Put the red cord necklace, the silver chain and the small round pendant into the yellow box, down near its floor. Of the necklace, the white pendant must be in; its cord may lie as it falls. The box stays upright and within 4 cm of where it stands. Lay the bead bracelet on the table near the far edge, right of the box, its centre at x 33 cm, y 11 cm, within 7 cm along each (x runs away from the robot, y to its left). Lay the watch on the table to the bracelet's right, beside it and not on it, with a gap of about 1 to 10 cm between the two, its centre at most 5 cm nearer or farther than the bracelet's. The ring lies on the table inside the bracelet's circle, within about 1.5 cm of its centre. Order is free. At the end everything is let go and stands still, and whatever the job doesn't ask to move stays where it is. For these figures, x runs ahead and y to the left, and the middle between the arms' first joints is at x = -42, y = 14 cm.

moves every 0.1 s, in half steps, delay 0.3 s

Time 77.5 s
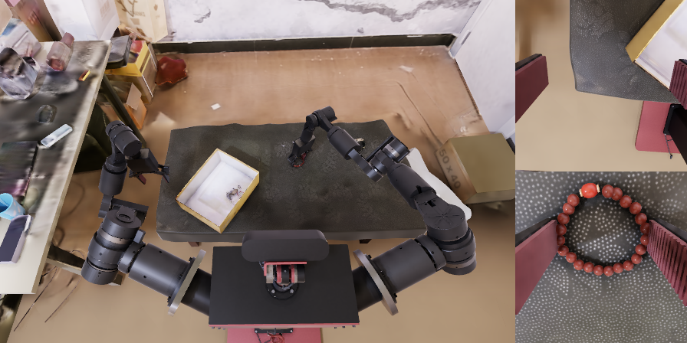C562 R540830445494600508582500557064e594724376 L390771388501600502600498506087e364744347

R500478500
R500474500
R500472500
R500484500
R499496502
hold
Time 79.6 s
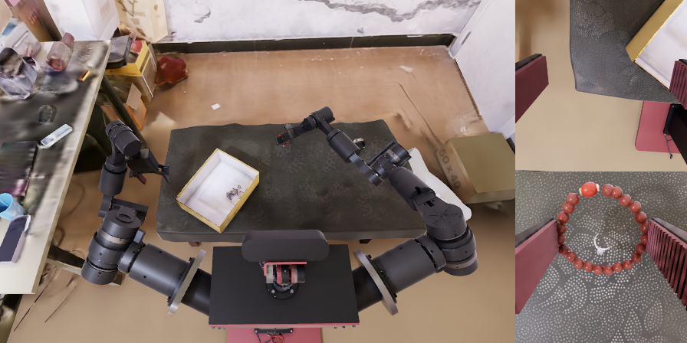C562 R523818471478589541588500547063e596728373 L390771388501600502600498506087e364744347

hold
R500510500500500500504
R501520498
R501524498
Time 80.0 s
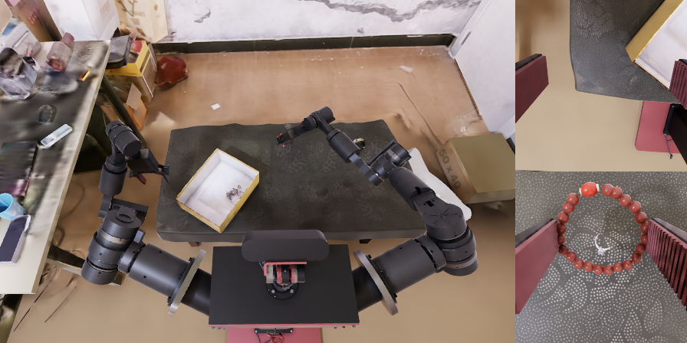C562 R523818471478589540588500548063e596728373 L390771388501600502600498506087e364744347

R501524498500500500490
R503524497
R503522497500500500504
R501516498
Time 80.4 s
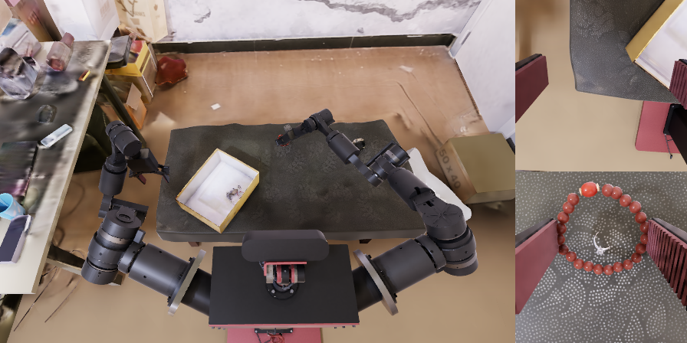C562 R523821471478589541588500548063e595729373 L390771388501600502600498506087e364744347

R500514500
R500514500500500500490
R500510500
R500506500500500500504
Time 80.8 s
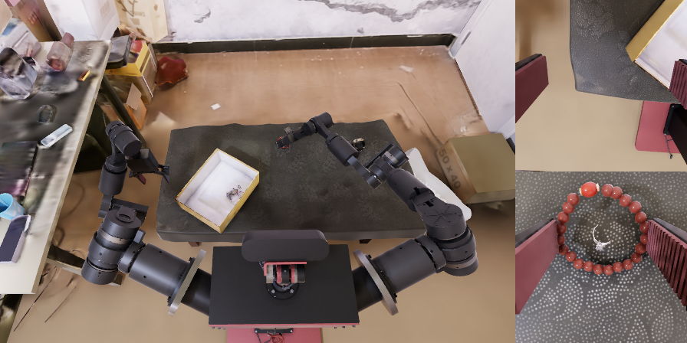C562 R524825470478589541588500548063e594729372 L390771388501600502600498506087e364744347

R501506498
R500504500500500500515
R500502500500500500515
R500502500500500500511
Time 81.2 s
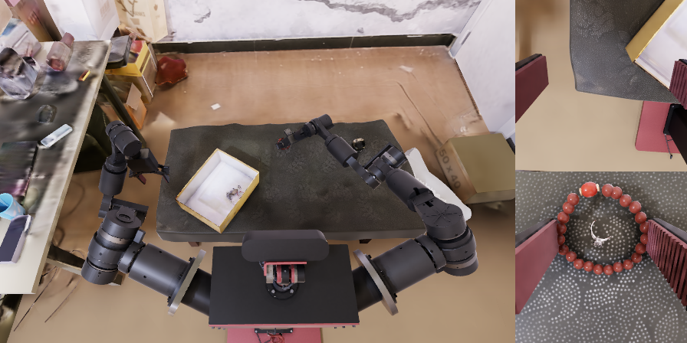C562 R524828470478589541588500547063e593730372 L390771388501600502600498506087e364744347

hold
hold
hold
hold
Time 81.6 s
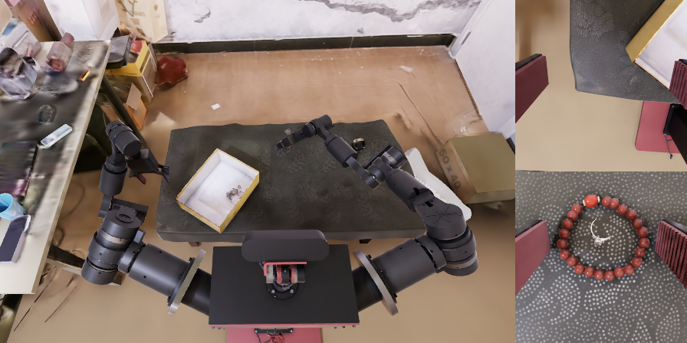C562 R524828470478589541588500547076e593730372 L390771388501600502600498506087e364744347

R500492500
R500484500
R498478499500500500510
R500476500500500500510
R502476501500500500508
R502476501
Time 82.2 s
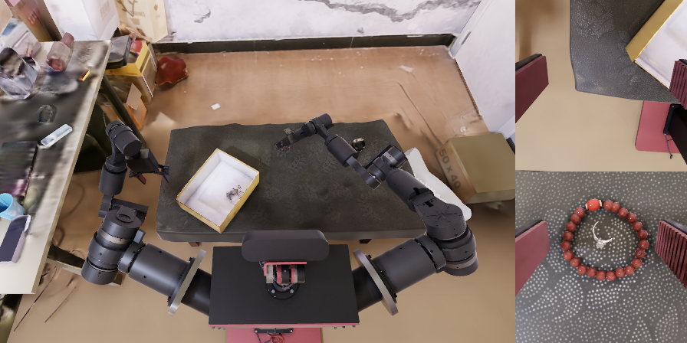C562 R524826470478589541588500547076e594730372 L390771388501600502600498506087e364744347

R502488501
hold
hold
hold
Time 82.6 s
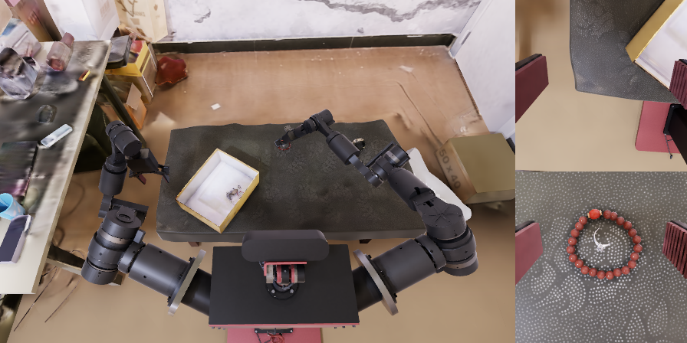C562 R524821470478589541588500547083e596729373 L390771388501600502600498506087e364744347

R504500500498502499500e502500501
R520502503496508500500e506498502
R542504507495518502500e513498505
R566506512493528502500e519498505
R585506512490534498500e519494507
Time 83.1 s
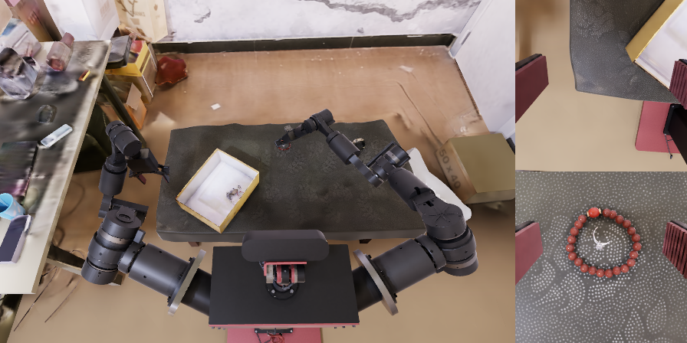C562 R524821470479589540589500546083e596729373 L390771388501600502600498506087e364744347

R602504512487542500500e522492510
R613500512489548500500e528490510
R624498512490552498500e532490512
R634498507488556498500e532488512
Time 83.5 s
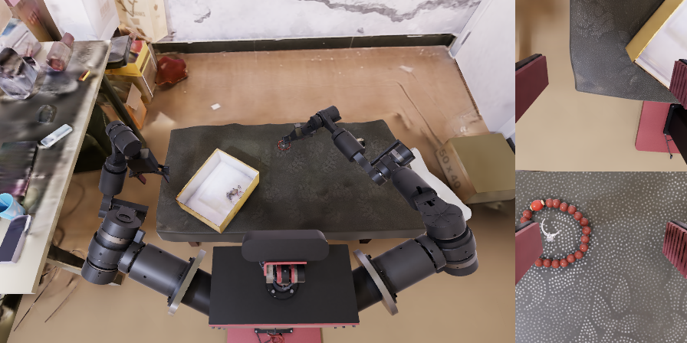C562 R539822472486591538597504524083e600728374 L390771388501600502600498506087e364744347

R637492504489560500500e534488511
R639488500492562499500e539488510
R639484494494562498500e537488509
R634480490495562496500e538488508
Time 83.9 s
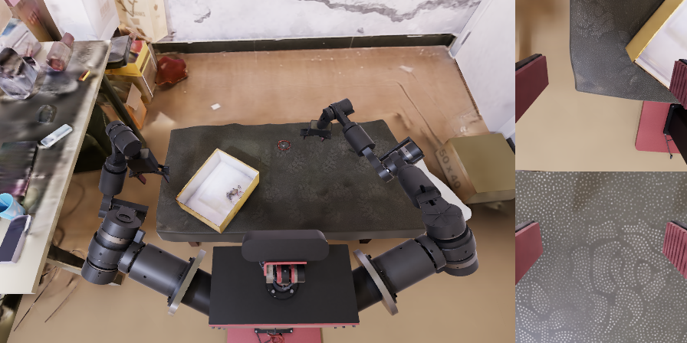C562 R565822474501595532598505482083e606726376 L390771388501600502600498506087e364744347

R629480486495560496500e533484508
R617478484497556497500e532486506
R607474482500554496500e533488504
R594476482501548496500e529490502
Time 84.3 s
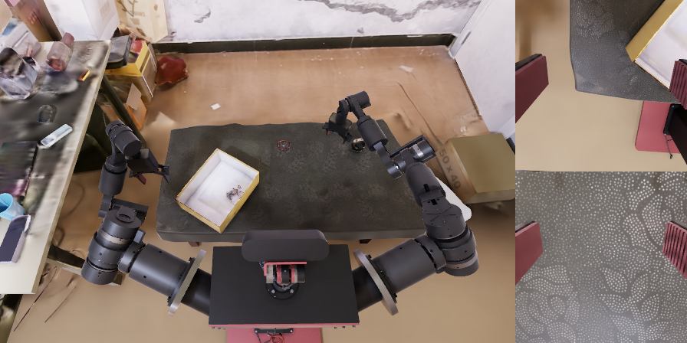C562 R593819472515596524579503438083e614723378 L390771388501600502600498506087e364744347

R579478482501540496500e526492503
R564482483501532496500e518490503
R547486488501524498500e512492502
R528492493499514497500e503494503
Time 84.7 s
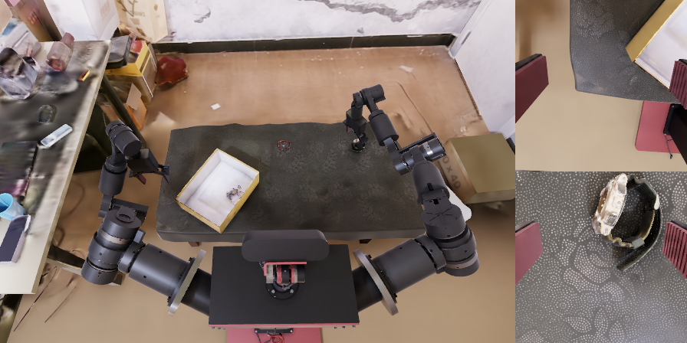C562 R614814468525596515549501413083e620721379 L390771388501600502600498506087e364744347

R511496498e499496502
hold
hold
hold
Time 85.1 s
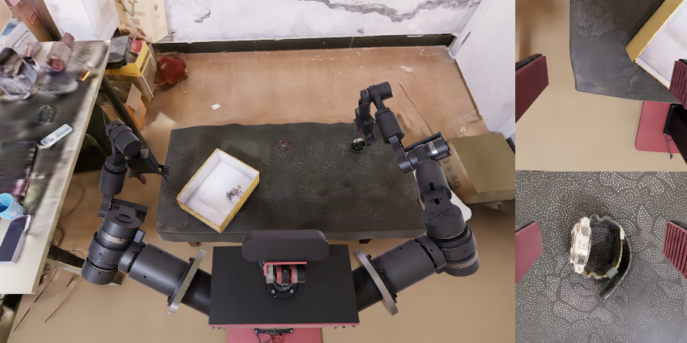C562 R624811466529595511535500406083e622720380 L390771388501600502600498506087e364744347

hold
R498510499
R496520499
R494524498
R494524498
R494524498
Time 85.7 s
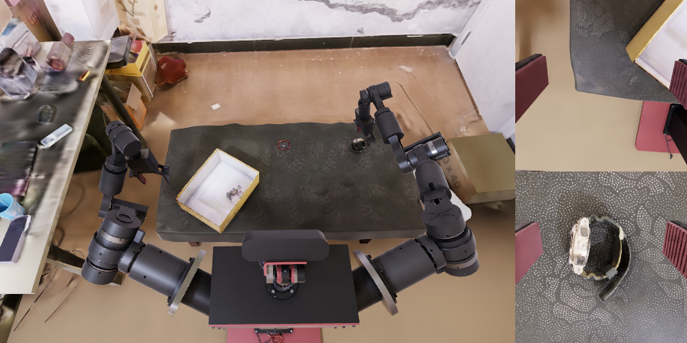C562 R623813466529595511535500406083e622720380 L390771388501600502600498506087e364744347

R494524498
R494522498
R494522498
R496524499
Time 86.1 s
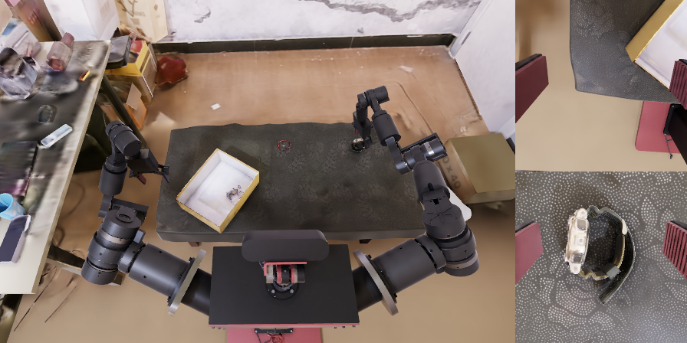C562 R622818466529595511535500406083e619721380 L390771388501600502600498506087e364744347

R494524498
R496514499
R498512499
R499514502
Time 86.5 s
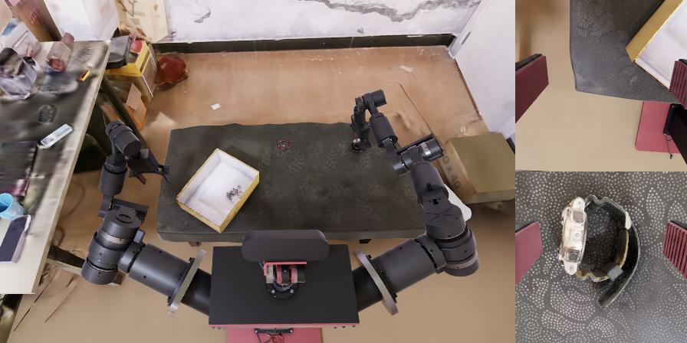C562 R621822465529595511535500406083e617721379 L390771388501600502600498506087e364744347

R500514500
R500512500
R500514500
R500510500
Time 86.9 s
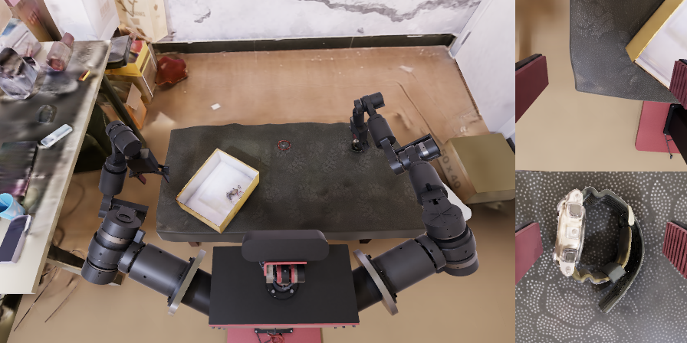C562 R621825465529595511535500406083e615721380 L390771388501600502600498506087e364744347

R500506500
R500506500
R500504500500500500472
R500502500500500500472
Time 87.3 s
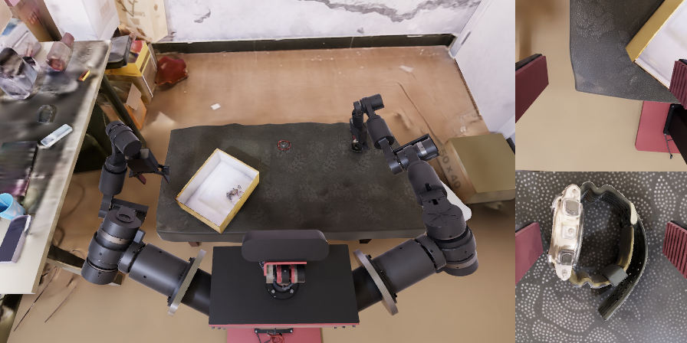C562 R621828465529595511535500406083e614721380 L390771388501600502600498506087e364744347

R499500502500498500480
R499500502502498501492
R500500500500500500492
R500502500500500500492
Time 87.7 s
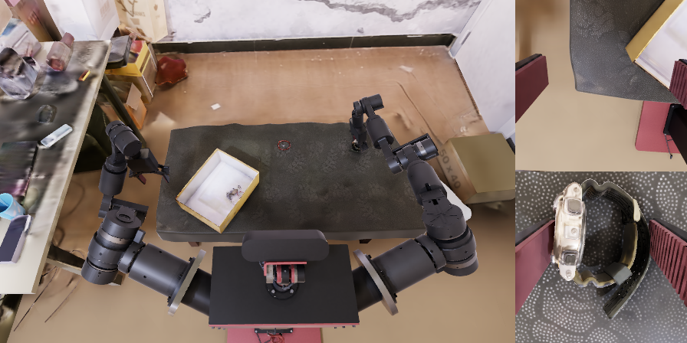C562 R621828466529595511535500406064e613720380 L390771388501600502600498506087e364744347

R500488500
R501478498
R500474500
R501474503
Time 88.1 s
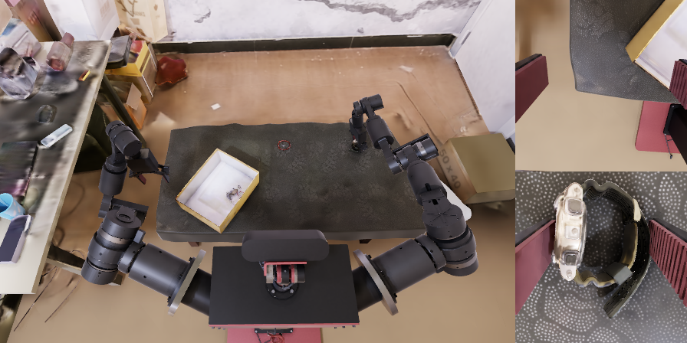C562 R620828466529595512535501406064e614721380 L390771388501600502600498506087e364744347

R501484503
R502494501
hold
hold
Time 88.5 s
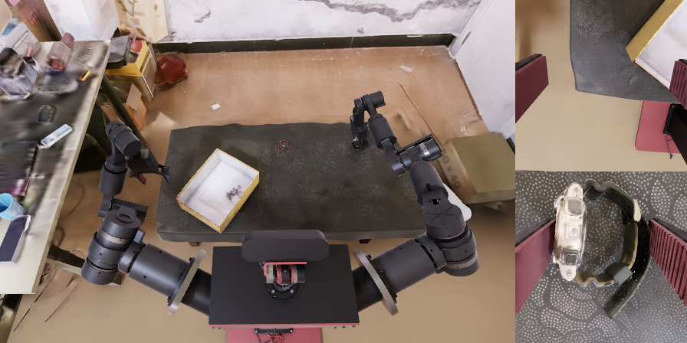C562 R620823466529595512535501406064e617722379 L390771388501600502600498506087e364744347

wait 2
R496500500499498502490e497498501
R483500505499490502490e496500500
R469500510497478501490e494502500
R455502513497468503490e492502499
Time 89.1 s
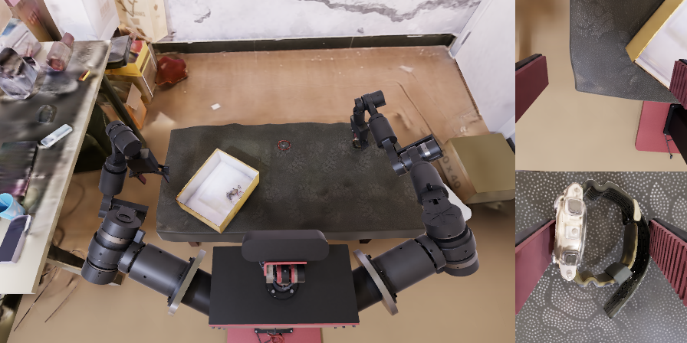C562 R620823466528595512536501407064e617722379 L390771388501600502600498506087e364744347

R439500514499460504490e495506496
R429500514499454504490e495508496
R419498517497448503490e488504498
R412498512497442503490e486506497
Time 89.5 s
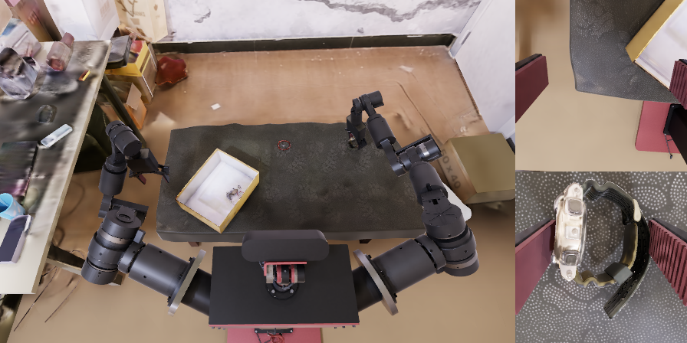C562 R614823467525596515553499415064e616722379 L390771388501600502600498506087e364744347

R401494513500440504490e491508495
R401494508500440504490e491508495
R401494502501438503490e489508496
R398492498504440501490e489508494
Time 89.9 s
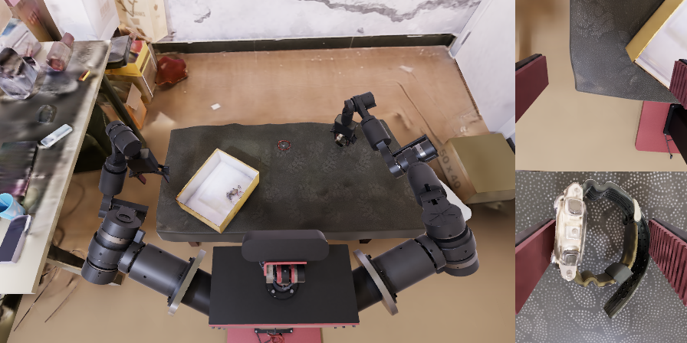C562 R596822471515597521583499444064e614724378 L390771388501600502600498506087e364744347

R401490495504442501490e489506496
R408490494504444501490e489506496
R418490491504452501490e491506497
R427490490504460501490e492504497
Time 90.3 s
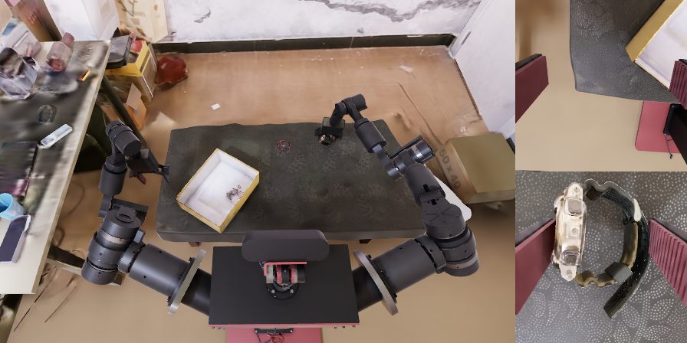C562 R575820471503596527599501488064e613725377 L390771388501600502600498506087e364744347

R441492491504466500490e495504496
R456494492504474500490e497504497
R474496495502486501490e501504498
R490498498e501502498
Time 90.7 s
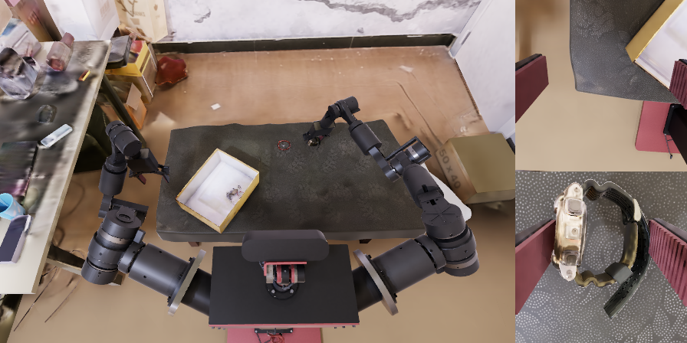C562 R559819469493596529597500524064e611726376 L390771388501600502600498506087e364744347

hold
hold
hold
hold
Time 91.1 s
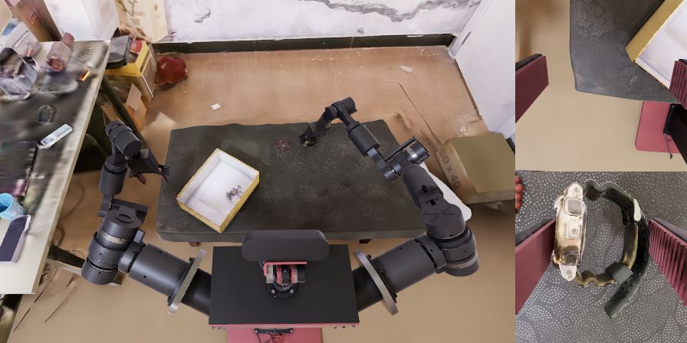C562 R554818468490595529595500533064e610727376 L390771388501600502600498506087e364744347

R500510500
R500520500
R500524500
R500524500
R500522500
R501522498
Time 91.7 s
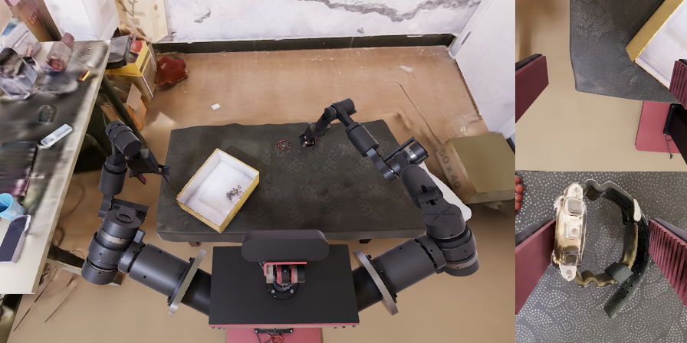C562 R554820469490595530594500533064e609727376 L390771388501600502600498506087e364744347

R501516498
R500514500
R500514500
R500510500
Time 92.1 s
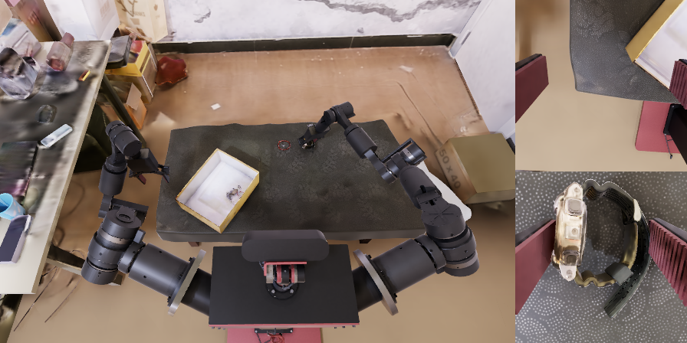C562 R554824469490595530594500533064e608728375 L390771388501600502600498506087e364744347

R500506500
R500506500
R500504500500500500515
R500502500500500500515
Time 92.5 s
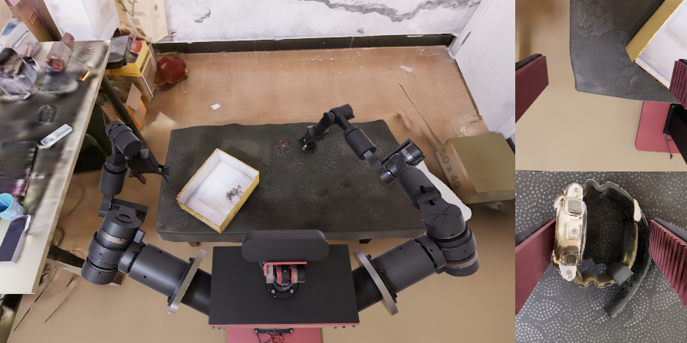C562 R554827469490595530594500533064e607728375 L390771388501600502600498506087e364744347

R500500500500500500512
hold
hold
hold
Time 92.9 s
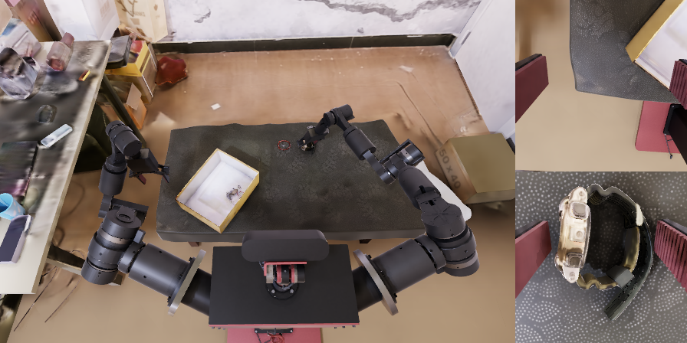C562 R554827469490595530594500533075e607728375 L390771388501600502600498506087e364744347

hold
R500492500
R500484500
R500480500502500501509
R499480502502500501509
R500482500500498500507
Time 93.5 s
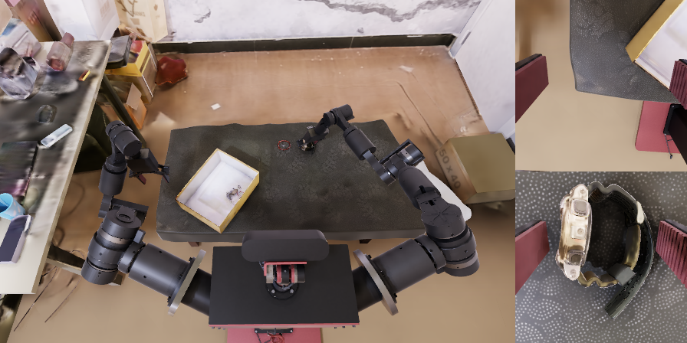C562 R554827468490595529594500533076e607728375 L390771388501600502600498506087e364744347

R500480500
R502488501
hold
hold
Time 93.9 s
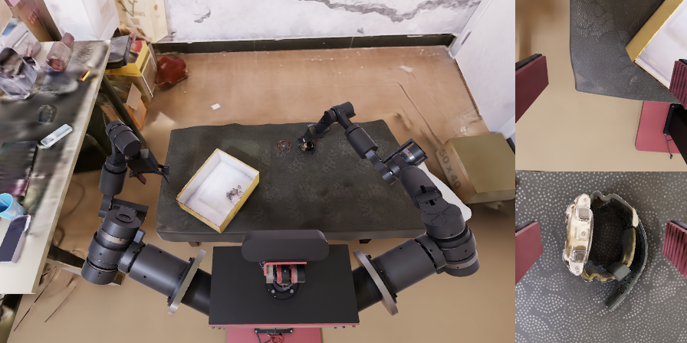C562 R554823468489595530594500533083e609728375 L390771388501600502600498506087e364744347

hold
R501496498e502500501
R499482497499504502500e513500500
R500464494500504506500e526502499
R502448488502504507500e542506496
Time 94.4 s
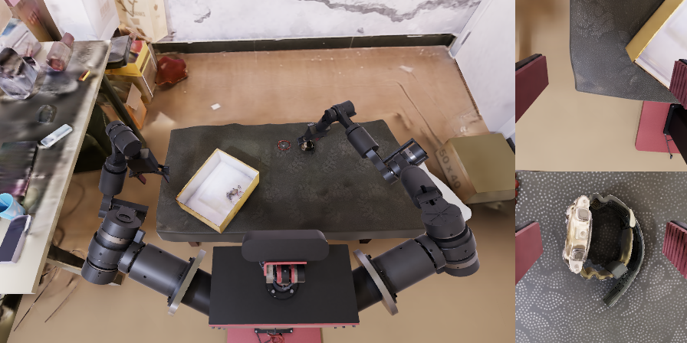C562 R554821468489595530594500533083e610728375 L390771388501600502600498506087e364744347

R508438479502504507500e551504495
R509428469502502507500e558502494
R514424456500502506500e562500493
R520426441e566498490
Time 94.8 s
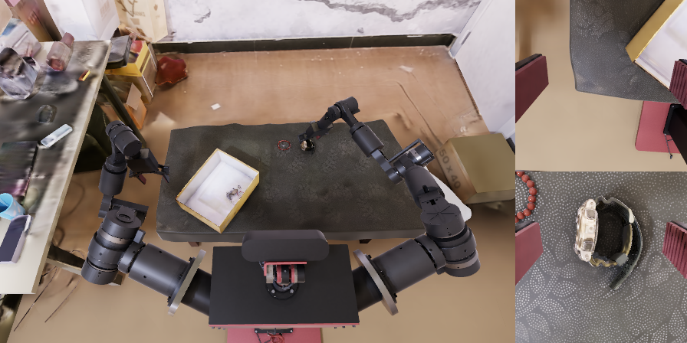C562 R554813466486594530595504530083e616728375 L390771388501600502600498506087e364744347

R525430428e568496489
R531438417501496498500e567494486
R535448413500494494500e563492485
R537460411501496492500e556490487
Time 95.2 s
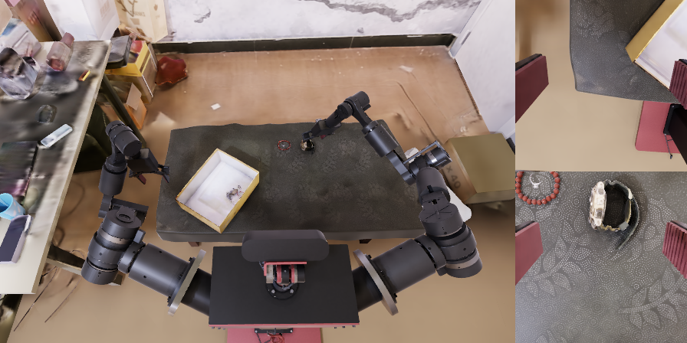C562 R556797455483594530596508528083e628728374 L390771388501600502600498506087e364744347

R537468418501494492500e550488486
R537478428501494492500e540490489
R530484447501496492500e529492491
R518492468500498494500e514494497
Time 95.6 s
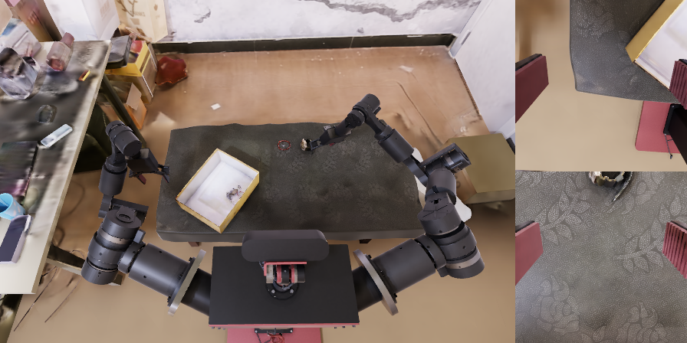C562 R563787437486594530595505531083e640727371 L390771388501600502600498506087e364744347

R507498488e507498498
hold
hold
hold
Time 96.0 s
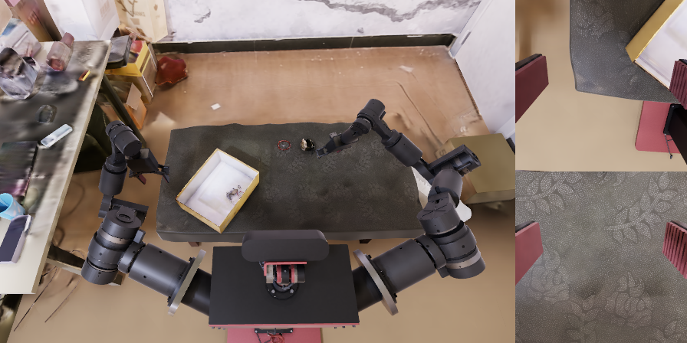C562 R568784427489595530594500533083e646725370 L390771388501600502600498506087e364744347

hold
hold
hold
hold
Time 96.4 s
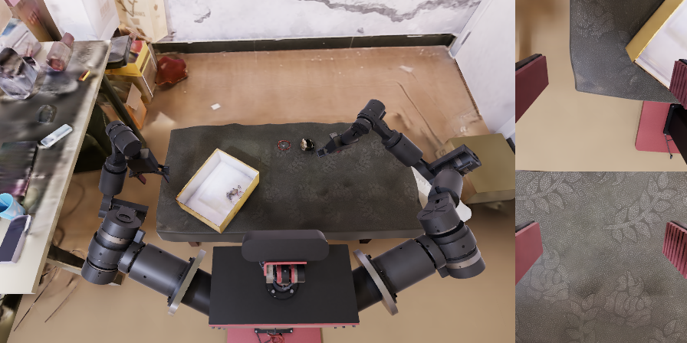C562 R568784427489595530594500533083e646725369 L390771388501600502600498506087e364744347

hold
hold
hold
hold
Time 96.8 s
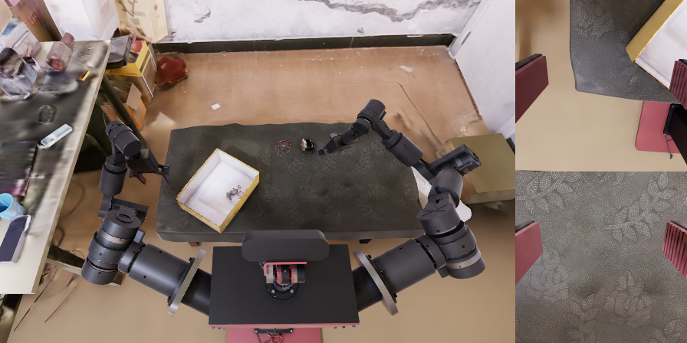C562 R568784427489595530594500533083e646725369 L390771388501600502600498506087e364744347

hold
hold
hold
hold
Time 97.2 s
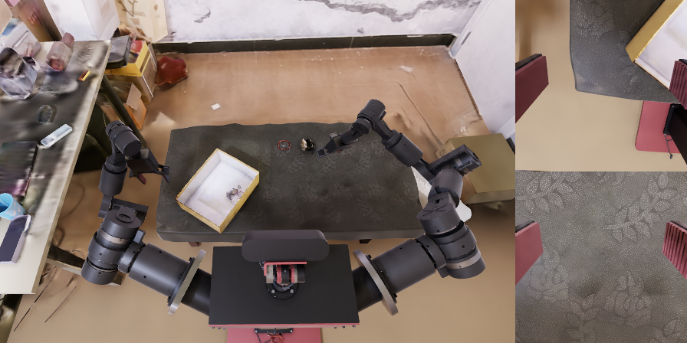C562 R568784427489595530594500533083e646725369 L390771388501600502600498506087e364744347

done
